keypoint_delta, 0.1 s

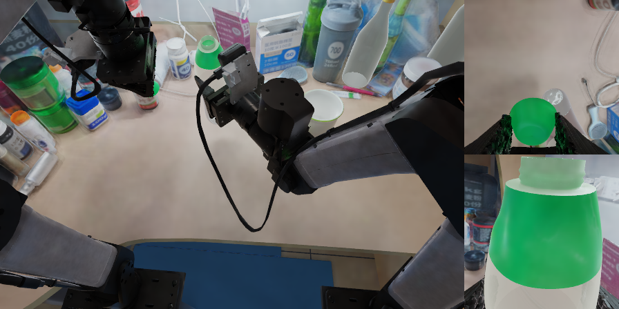R -50 342 407, -59 -8 80, 80 -13 58, 60. L -156 313 351, 2 98 21, -2 -21 98, 33. Camera 557, -3 84 55, 100 4 0

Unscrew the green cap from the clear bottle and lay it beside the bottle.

R525506506547509538486522486 L519516522504507470501493535
